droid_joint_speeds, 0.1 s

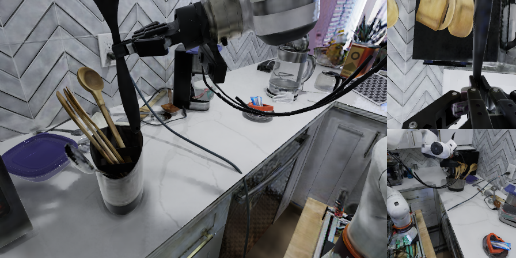R joints 14 -33 5 -139 88 152 -100, 520 229 371, 65 69 -31, -74 67 -7, 9. Camera 152 508 483, 48 -70 -53, -80 -60 6

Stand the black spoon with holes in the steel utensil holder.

[0.09, 0.22, 0.21, 0.13, 0.80, 0.19, -0.69, 1.00]
